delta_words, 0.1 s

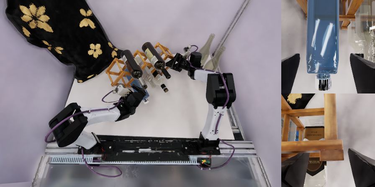R 175 735 645, -67 30 67, 61 74 28, 70. L -41 749 423, 4 45 89, 65 -69 32, 85. Camera 854, -3 87 49, 100 3 0

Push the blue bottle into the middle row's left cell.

R right 2 down 3 away 2 tipaway 0 close 1 L right 8 down 14 away 30 tipaway 1 cw 1 tipright 1 open 1
